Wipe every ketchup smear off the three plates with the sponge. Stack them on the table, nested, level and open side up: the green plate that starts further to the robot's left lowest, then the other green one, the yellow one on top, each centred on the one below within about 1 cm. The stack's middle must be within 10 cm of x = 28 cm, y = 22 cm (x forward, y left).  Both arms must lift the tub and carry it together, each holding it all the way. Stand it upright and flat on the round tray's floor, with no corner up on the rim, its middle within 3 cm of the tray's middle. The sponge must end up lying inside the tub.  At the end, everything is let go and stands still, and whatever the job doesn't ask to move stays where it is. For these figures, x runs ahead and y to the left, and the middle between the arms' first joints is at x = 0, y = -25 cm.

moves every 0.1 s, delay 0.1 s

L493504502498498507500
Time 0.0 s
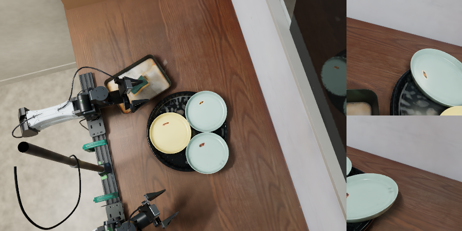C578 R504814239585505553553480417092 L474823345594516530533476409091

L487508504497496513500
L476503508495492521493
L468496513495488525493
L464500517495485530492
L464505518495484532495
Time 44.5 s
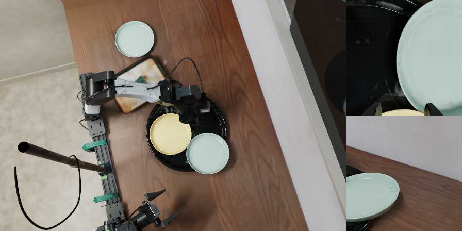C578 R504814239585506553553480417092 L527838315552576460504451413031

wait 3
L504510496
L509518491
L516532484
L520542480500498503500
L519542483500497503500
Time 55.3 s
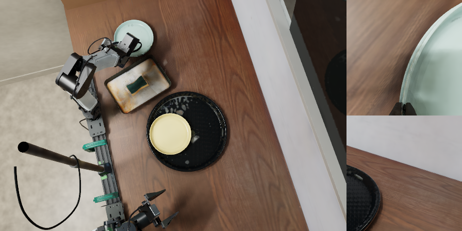C578 R504814239585506553553480417092 L443857401484588545551468580002

L503504499
L503504499
L503504499
L503504499
L503504499
L503504498
L502504497
L501504497
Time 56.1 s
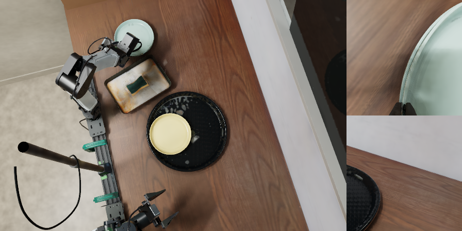C578 R504814239585506553553480417092 L444857401485588546551467579002

L501504497
L500504497
L500504497
L499503498
L499503497
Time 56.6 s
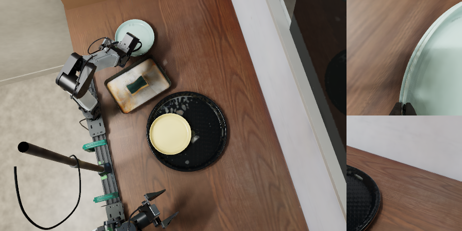C578 R504814239585506553553480417092 L444857401486588545551467579002

L499503497499500501514
L499503497499500501508
L499503497
hold
hold
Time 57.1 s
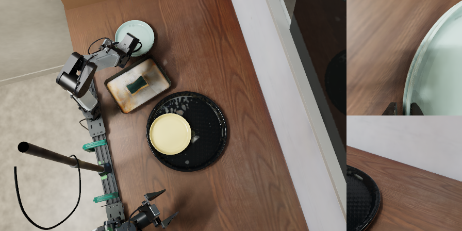C578 R504814239585506553553480417092 L444858401486589544551468580010

L499498500
L499498500
L498498501501499501520
L498498501501499501520
L498498501501499501510
L498498501
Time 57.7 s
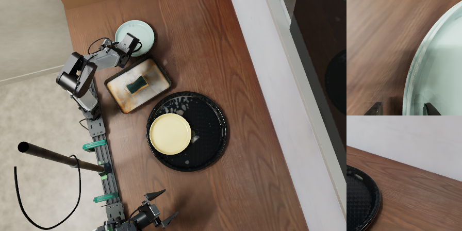C578 R504814239585506553553480417092 L444858401486589544551468580029

L498498501
L499499501
L504478507503500498500
L508457513506500496500
L511440510505503496500
